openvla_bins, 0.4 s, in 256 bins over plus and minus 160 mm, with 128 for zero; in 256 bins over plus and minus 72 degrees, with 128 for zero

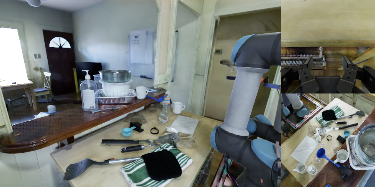R 535 338 908, -46 66 60, 65 -20 73, 62. Camera 525, 2 -96 -28

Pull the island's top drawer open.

112 151 148 129 127 130 185
